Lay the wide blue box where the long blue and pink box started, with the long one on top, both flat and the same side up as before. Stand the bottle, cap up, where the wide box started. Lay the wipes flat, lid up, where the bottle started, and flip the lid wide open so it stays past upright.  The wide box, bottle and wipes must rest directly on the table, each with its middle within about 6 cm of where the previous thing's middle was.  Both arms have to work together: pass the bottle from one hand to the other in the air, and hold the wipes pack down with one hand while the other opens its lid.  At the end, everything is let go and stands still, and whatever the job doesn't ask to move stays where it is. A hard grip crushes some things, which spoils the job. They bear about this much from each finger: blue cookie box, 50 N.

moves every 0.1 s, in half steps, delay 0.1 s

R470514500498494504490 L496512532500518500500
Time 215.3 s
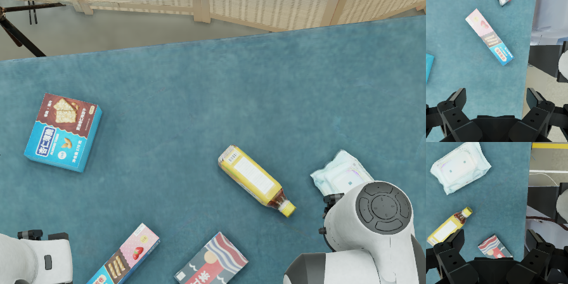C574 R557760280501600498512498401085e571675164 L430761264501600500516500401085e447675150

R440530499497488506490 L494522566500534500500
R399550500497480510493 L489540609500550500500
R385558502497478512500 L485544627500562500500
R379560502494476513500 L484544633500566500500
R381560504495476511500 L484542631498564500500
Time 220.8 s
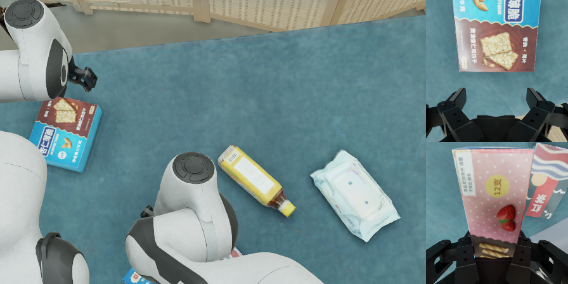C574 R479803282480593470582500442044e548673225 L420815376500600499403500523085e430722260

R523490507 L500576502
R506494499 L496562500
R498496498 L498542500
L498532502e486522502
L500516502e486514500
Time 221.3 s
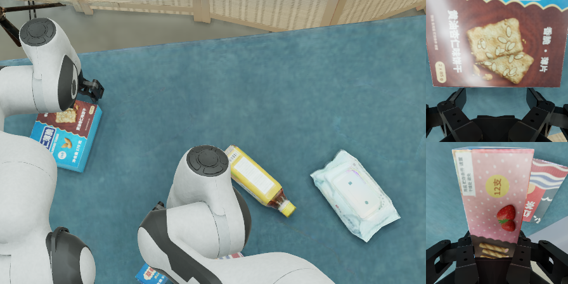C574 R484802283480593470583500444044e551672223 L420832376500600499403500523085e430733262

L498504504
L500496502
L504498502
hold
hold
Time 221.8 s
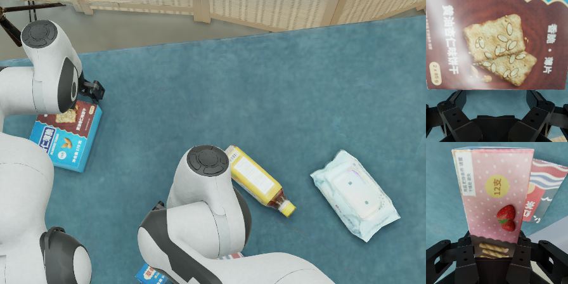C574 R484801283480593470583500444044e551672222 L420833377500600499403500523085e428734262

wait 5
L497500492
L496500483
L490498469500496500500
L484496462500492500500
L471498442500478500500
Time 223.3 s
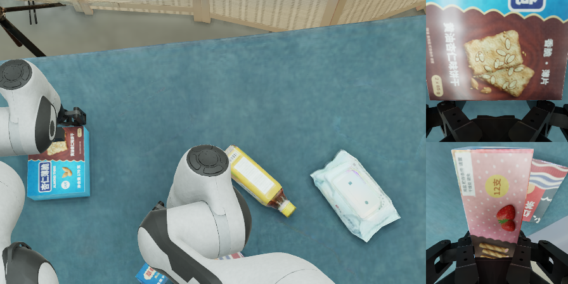C574 R484801283480593470583500444044e551672222 L410833353500600499401500489085e422710252

L492500400502460500500
L498498399502460500500
L508498398500462500500
L514498399500464500500
L524498404500466500500
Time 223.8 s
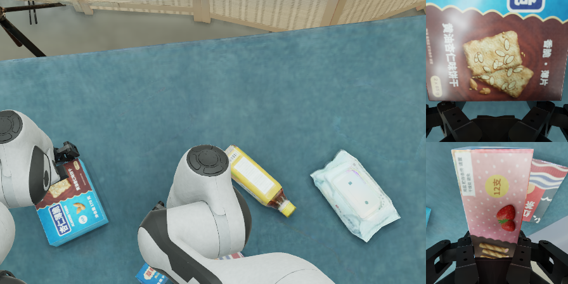C574 R484801283480593470583500444045e551672222 L409833329501600499410500457085e422695242

L530500405502466500500
L537498408500468502500
L541498410500470502500
L550498415500472500500
L552498418502474500500
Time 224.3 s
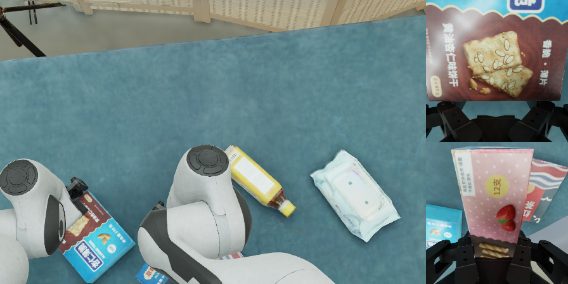C574 R484801283480593470583500444045e551672222 L419833303500600499429499430085e430683231

L551498428502476500500
L550498437502480500500
L540498454500486500500
L531498463500488500500
L514498484500494500500
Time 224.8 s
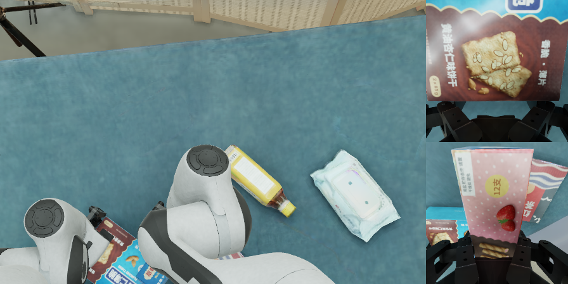C574 R484801283480593470583500444045e551672222 L431833287500600500442500418085e436678224

L502498496
L494500501
L496500502
hold
hold
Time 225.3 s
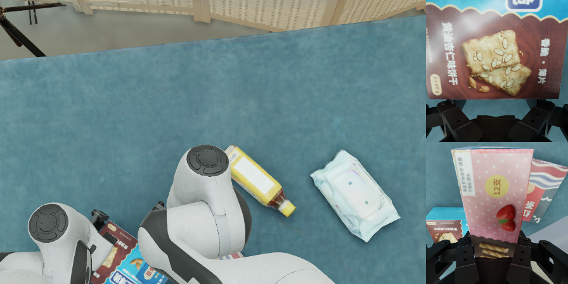C574 R484801283480593470583500444045e551672222 L433833286500600500443500418085e437676221

L487472507500496500500
L478444514500494500500
L478402512500482500500
L487384505498470500500
R473504491 L492378497498466500500
R448508484 L489380495500464500500
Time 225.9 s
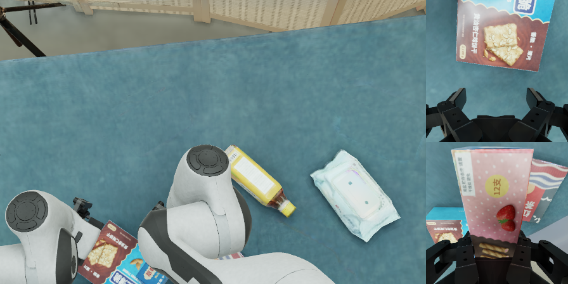C574 R484801283480593470583500444045e550672223 L428812288500600500458500409085e439670205

R411514473 L478384485500464500500
R397516470 L472386479498466500500
R395520467 L469386476498466500500
R399524470 L471388476500464500500
R430540482 L473396477500466500500
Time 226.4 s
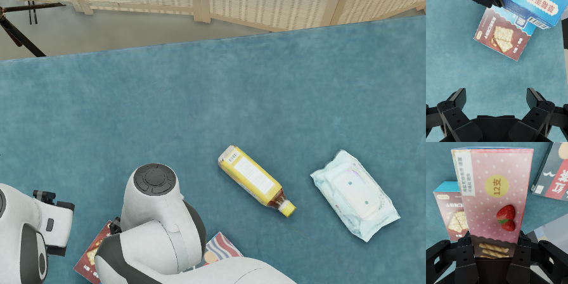C574 R460805275480593470583500444045e543676227 L422782285501600500490500400085e444667181

R455550491 L475404477498470500500
R486546500 L480428485498478500500
R492534501 L485448488498484502500
R496522500 L495480493500492502500
R498520500 L498494496
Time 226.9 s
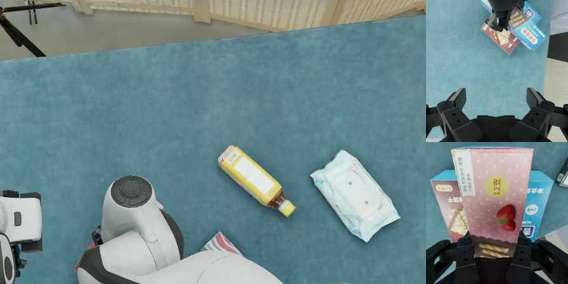C574 R452814273480593470583499444045e536681234 L417763281501600500511500401085e448668169

R500514502
R500506502
hold
hold
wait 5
R500500500500498500540
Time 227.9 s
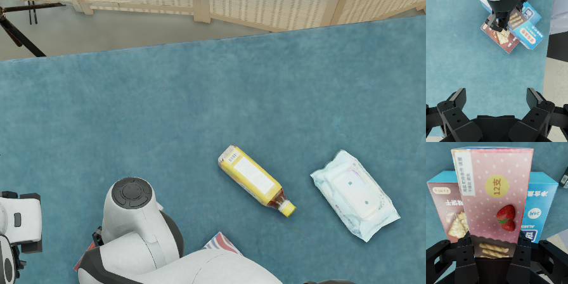C574 R452817272480593470583500444045e535682235 L417762281500600500512500401085e448668169

R500500500500498500540
R500500500500500500540
R500498500500500500534
R507466511500500500526
R514432520500500500517
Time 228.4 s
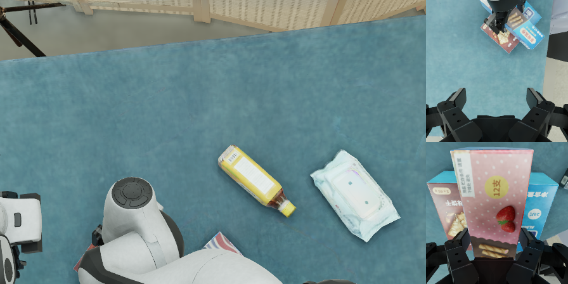C574 R452816273480593470583500444072e536682234 L417762281500600500512500401085e448668169

R545408544502486500509
R570412557506472501500
R600460570512454501500
R614496574516438502500
R620518573518434500500
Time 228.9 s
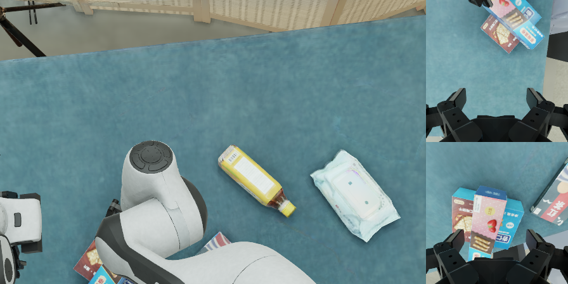C574 R468800287486595473595505469085e545676229 L417762281500600500512500401085e448668169

R616512574518436500500
R614506574518436502500
R616506572518436502500
R618510575520436502500
R618510575520436502500
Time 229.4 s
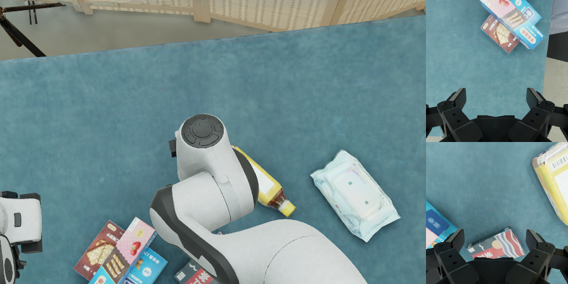C574 R499803307498599485595507531085e551675231 L417762281500600500512500401085e448668169

R609508567518440502500
R601506564516444502500
R573504547512458501500
R553504532508470501500
R520504515504484500500
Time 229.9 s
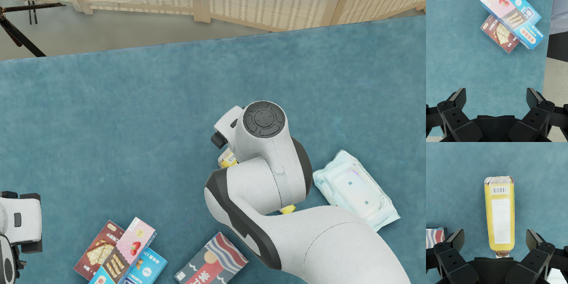C574 R524805324500600499569501572085e557675233 L417762281500600500512500401085e448668169

R505502505
hold
hold
hold
hold
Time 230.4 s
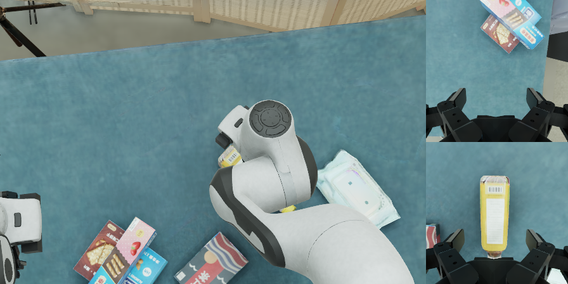C574 R526805325500600500566500575085e557675234 L417762281500600500512500401085e448668169

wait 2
R500522496
R501544494
R502576496
R502588498
R502580502
R502566502
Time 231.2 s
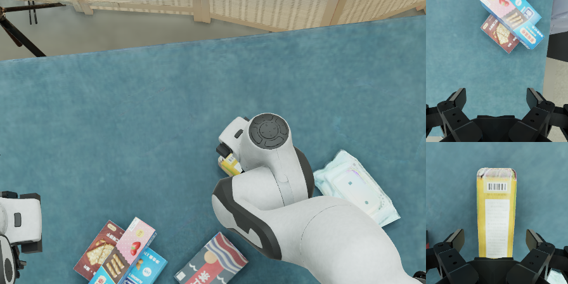C574 R526820323500600499566501575085e556680241 L417762281500600500512500401085e448668169

R500544504
R500534504
R500518504
R502506504
hold
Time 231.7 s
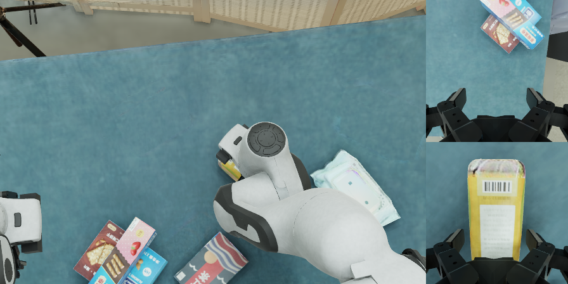C574 R526830323499600500566501575085e555684248 L417762281500600500512500401085e448668169

hold
hold
hold
R500500500500502500460 L500500500500500500480
R500500500500502500460 L500500500500500500480
R500500500500500500460 L500500500500500500483
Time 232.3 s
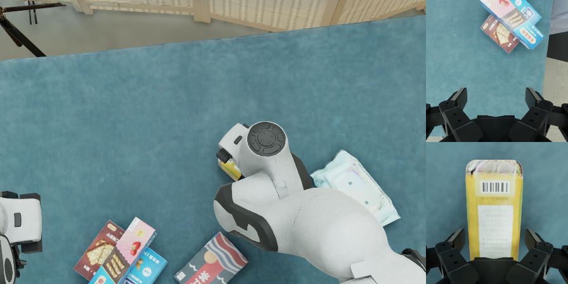C574 R527830324500600500567500575078e555684248 L417762281500600500512500401077e448668169

R500498500500500500460 L500500500500500500492
R500498500500500500460
R500498500500500500460
R500500500500500500460
R500500500500500500460 L500498500
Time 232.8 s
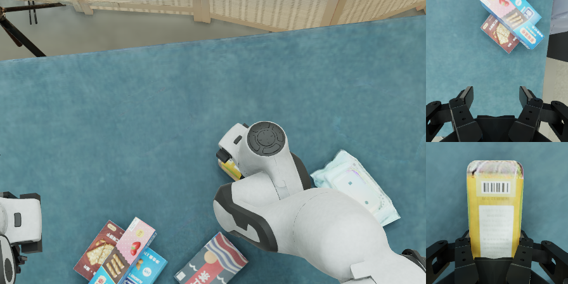C574 R526830324500600500567500575048e555684247 L417762281500600500512500401065e448668169

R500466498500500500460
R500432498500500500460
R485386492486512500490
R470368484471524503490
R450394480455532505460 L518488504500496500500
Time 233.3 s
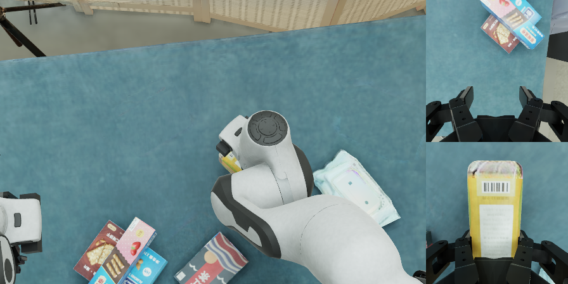C574 R525814322500600494571505570047e556680241 L417762281500600500512500401065e448669168

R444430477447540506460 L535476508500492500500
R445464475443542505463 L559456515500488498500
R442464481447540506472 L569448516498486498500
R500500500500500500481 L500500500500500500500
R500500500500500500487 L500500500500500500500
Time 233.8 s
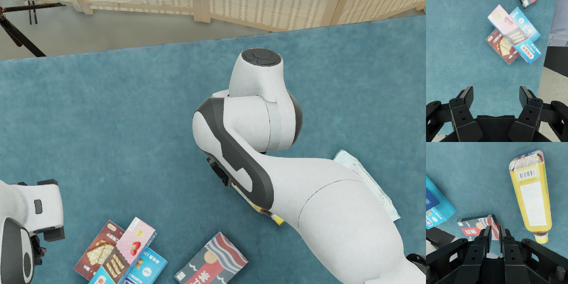C574 R513799317488589456588531537008e556683246 L427754283499600500519500402065e450669167

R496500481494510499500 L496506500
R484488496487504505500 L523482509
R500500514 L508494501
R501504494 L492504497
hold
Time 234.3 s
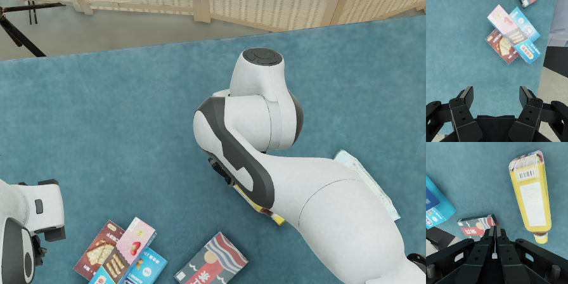C574 R513798316487588455588531535001e556683246 L427754283500600500520500402065e450669167

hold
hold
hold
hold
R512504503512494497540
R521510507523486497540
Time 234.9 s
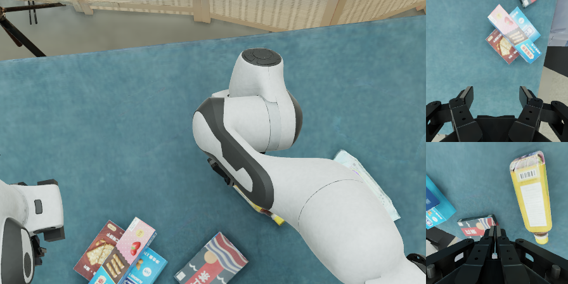C574 R513799316488589456588530536003e556682245 L426754283500600500520500402065e450669167

R534516506537478494540
R537522507543474493540
R539522507545474495540
R538520505539476495540
R529514508531482496540
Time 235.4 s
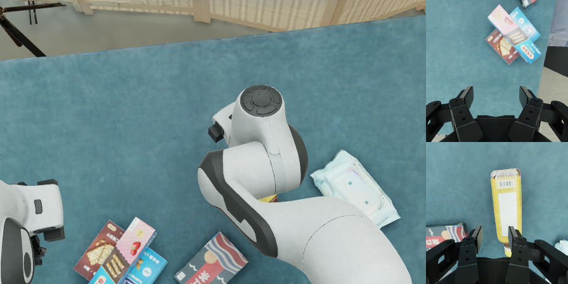C574 R521803319498599487578509561041e557675234 L426754283500600500520500402065e450669167

R520512504523488497540
R508506503510494499531
R504502500502498500523
R500498502498500500515
R500498502498500500507
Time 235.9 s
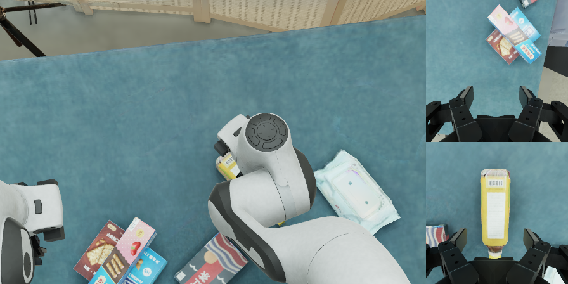C574 R525805319501600500573499568078e558673230 L426754283500600500520500402065e450669167

hold
hold
hold
hold
hold
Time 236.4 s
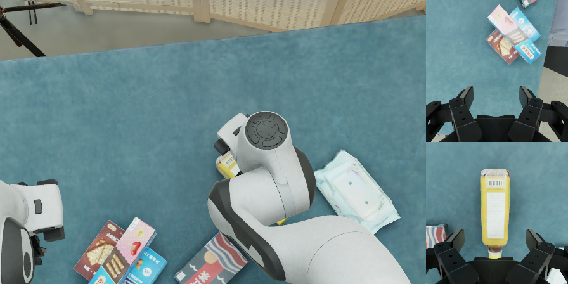C574 R525804320501600499573500568085e558674231 L426754283500600500520500402065e450669167

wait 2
R498524502
R496546503
R495576505
R495586507502502500500
R497578506
R498566504
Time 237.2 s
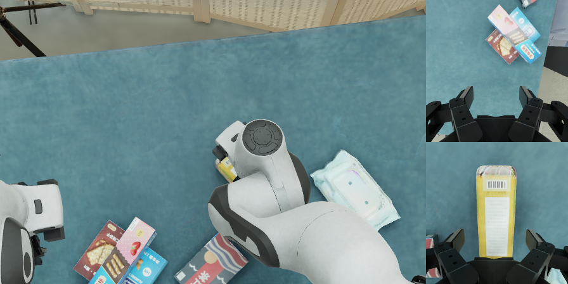C574 R524818320500600499574501568085e556678239 L426754283500600500520500402065e450669167

R500544504
R500534502
R500516502
hold
R500496502
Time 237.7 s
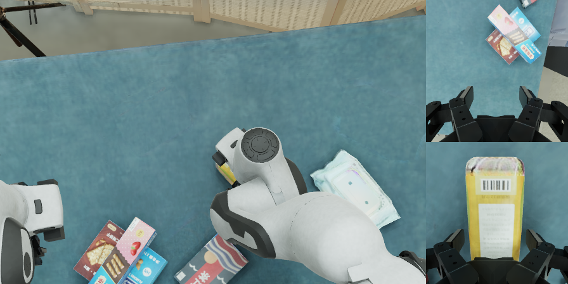C574 R524830320500600499574501568085e554684247 L426754283500600500520500402065e450669167

hold
hold
hold
hold
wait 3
R500500500500500500460
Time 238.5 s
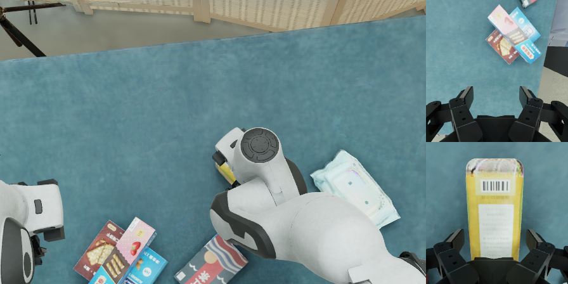C574 R524830320500600499574500567085e554684247 L426754283500600500520500402065e450669167

R500498500500500500460
R500498500500500500460
R500500500500500500460
R500500500500500500460
R498500500500500500460
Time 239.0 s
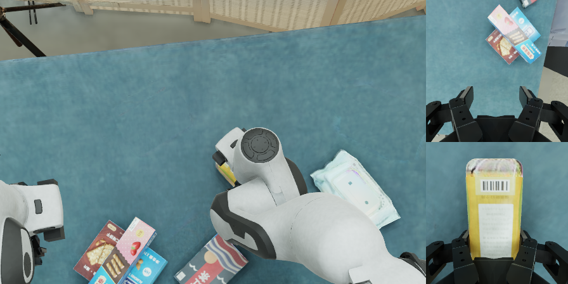C574 R524829320500600500574500567053e554683247 L426754283500600500520500402065e450669167

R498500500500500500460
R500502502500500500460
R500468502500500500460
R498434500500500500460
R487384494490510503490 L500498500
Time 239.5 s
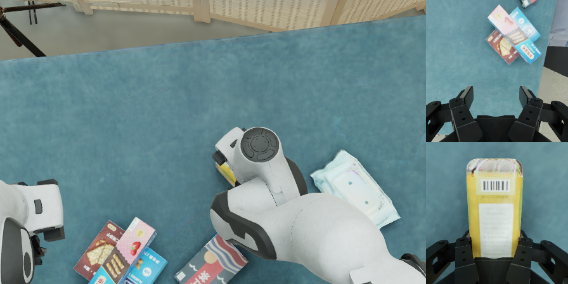C574 R524827320501600500574500567048e555682245 L426754283500600500520500402065e450669167

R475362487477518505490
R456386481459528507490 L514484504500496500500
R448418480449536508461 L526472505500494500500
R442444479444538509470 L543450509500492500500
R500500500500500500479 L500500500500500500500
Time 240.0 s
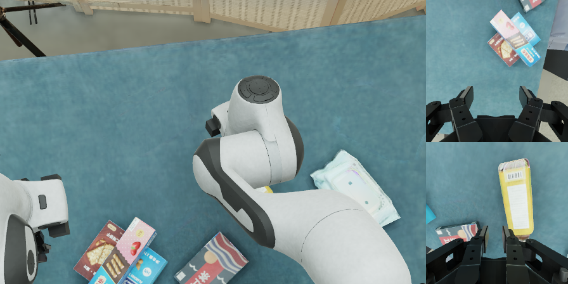C574 R515799315493595470588521544018e557677237 L430750285500600501523501403065e450669167

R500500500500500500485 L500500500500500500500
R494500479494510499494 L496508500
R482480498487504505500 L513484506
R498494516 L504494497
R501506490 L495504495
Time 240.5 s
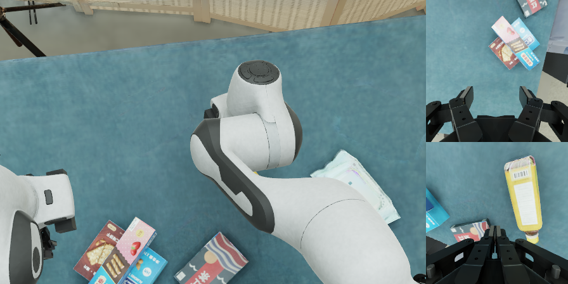C574 R514797316491594466589523539001e557678239 L432749285501600501524501403065e451669167

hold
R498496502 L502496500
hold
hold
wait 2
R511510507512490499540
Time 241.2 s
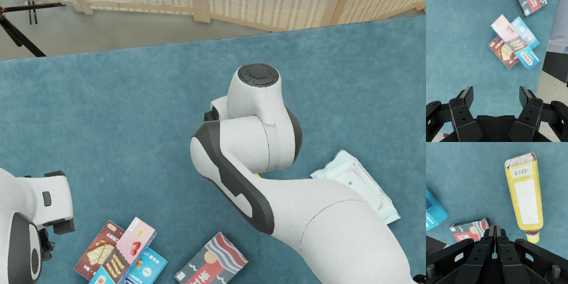C574 R514798315491594466589523539001e557678239 L431749285500600501524501403065e451669167

R524518517527480497540
R538528521539474495540
R540530521543472493540
R532526518535478494540
R523520513525482497540
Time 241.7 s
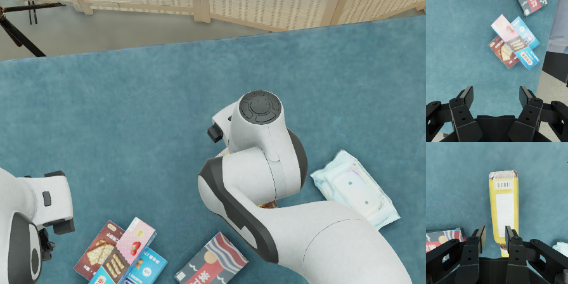C574 R521803320498600492579506561033e557675233 L431749285500600501524501403065e451669167

R511506509512490499540
R505500505504498500540
R500498500500500500531
R498498500500500500524
R498500500500500500515
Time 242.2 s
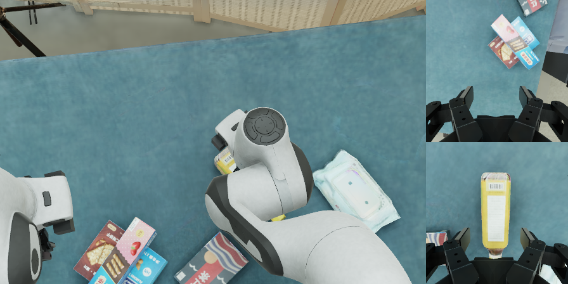C574 R523805321499600500576501565074e558674232 L431749285500600501524501403065e451669167

R498500500500500500507
hold
hold
R500522500
R500546500
R500580502
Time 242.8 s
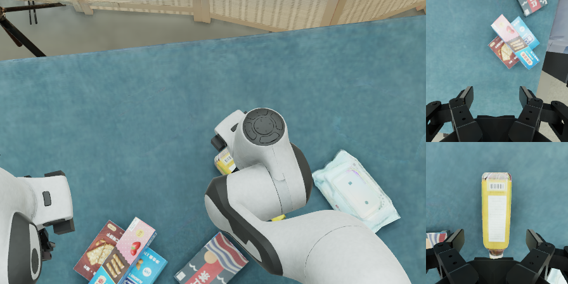C574 R523807321499600499576501565085e557675233 L431749285500600501524501403065e451669167

R500594504
R500586504
R500572504
R500550504
R500538504
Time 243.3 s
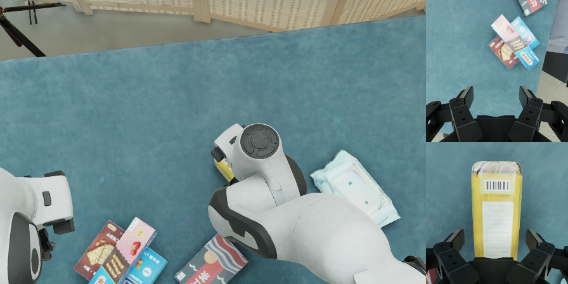C574 R523828321499600499576501565085e555683246 L431749285500600501524501403065e451669167

R500518504
R500506502
hold
hold
hold
R502500500500502498460
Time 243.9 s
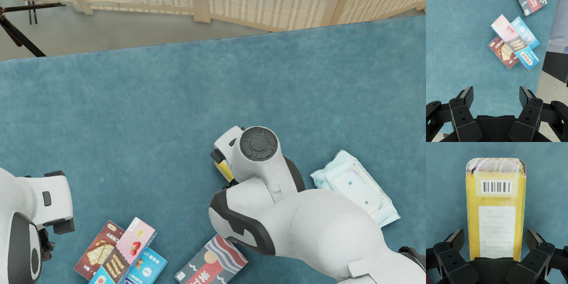C574 R523831321499600499576501565085e555685249 L431749285500600501524501403065e451669167

R502500500500502498460
R500498500500500500460
R500498500500500500460
R500498500500500500460
R500500498500500500460
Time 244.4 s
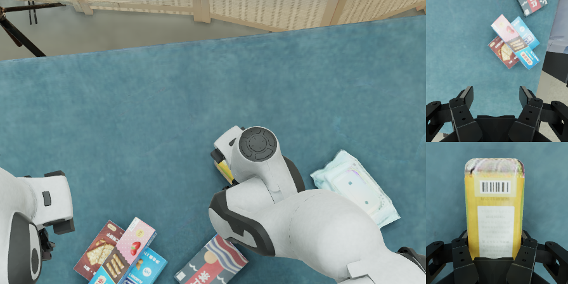C574 R523831321500600500576500565056e554685249 L431749285500600501524501403065e451669167

R500502500500500500460
R500502500500500500460
R500502500500500500460
R500500500500500500460
R500498500
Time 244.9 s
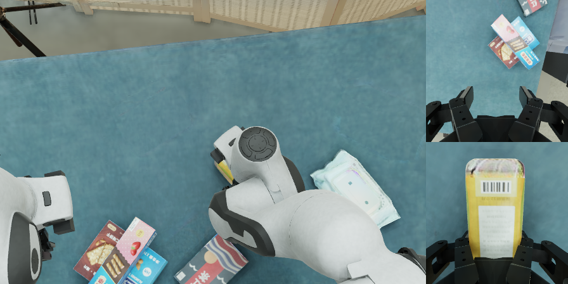C574 R523831321500600500576500565049e554685248 L431749285500600501524501403065e451669167

R500494500
R500490500
R500486500
R500480500
R500478504
R500484502
R498492502
R498494502
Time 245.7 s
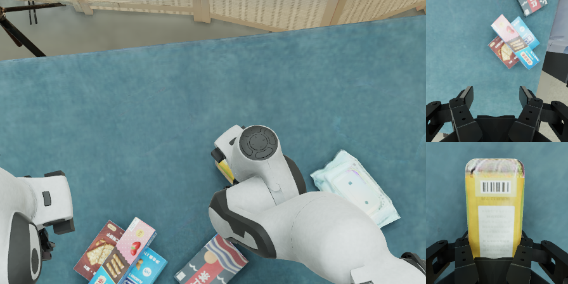C574 R523828321500600499576500565048e555683247 L431749285500600501524501403065e451669167

R498492504
R497492506
R497492506
R500494504
hold
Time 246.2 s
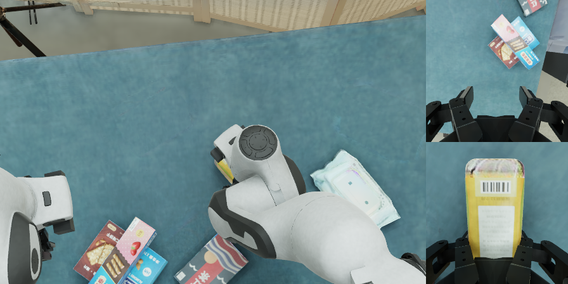C574 R523828321500600500576500565048e555683246 L431749285500600501524501403065e451669167

hold
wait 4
R500488500
R500474500
R494436497496504500490
R491408493490508501490
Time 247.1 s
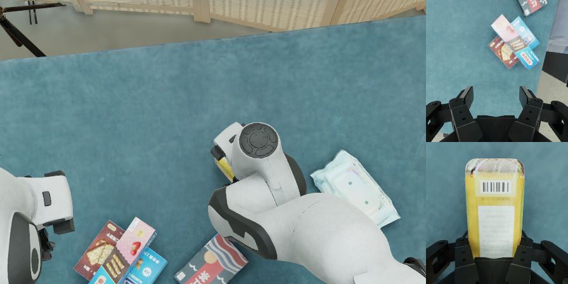C574 R523824321500600499576501565048e555682244 L431749285500600501524501403065e451669167

R475396487475518503490
R464406484463526506490
R454434482457530507490 L500498500
R454448484457532507490
R454460482455534507490 L512486503500498500500
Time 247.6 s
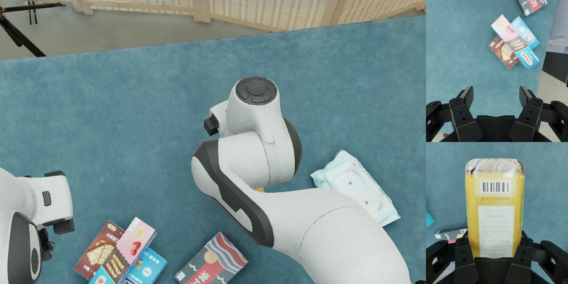C574 R516802317494597477586517548048e557677237 L431749285500600501524501403065e451669167

R454458484455534507490 L526474505500494500500
R453456486455532507490 L541456511500492500500
R454456482455532507490 L549448512500490500500
R454458482455534507490 L549446512500490500500
R454458484455534507490 L549448512498490500500
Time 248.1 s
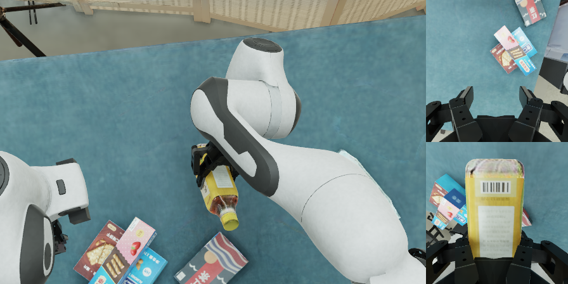C574 R502789311473577442594535504048e557684248 L439739287500600501530501405065e452669167

R454458482455534507490 L549448514498488498500
R454458484455534507490 L549446514498488498500
R454458482455534507490 L549446512500490500500
R454456482453532506490 L551448512500490500500
R454456482455532507490 L556454517498488500500
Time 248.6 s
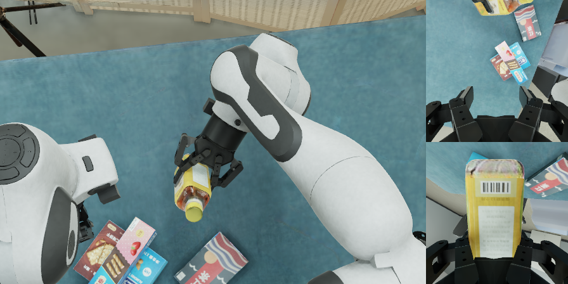C574 R491778307451550429587534464048e559689254 L450727290500600501539501408065e452669170

R454458482455534505490 L558460521498488498500
R454458480455536505490 L563476530498488498500
R454456480455534507490 L565488530500488500500
R456458481457532505490 L561506529500488500500
R459464485459530505490 L553514530500490500500
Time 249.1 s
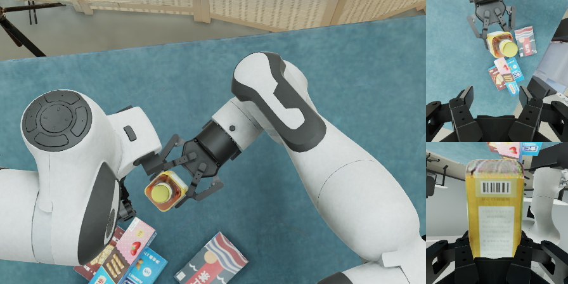C574 R478765302425514435566514427048e562688253 L468719297500600500550500413065e452668179

R469474488469524502490 L535516524500492500500
R479482491478518501490 L526512521
R490492497490508501490 L513504510
R498498500 L504500502
hold
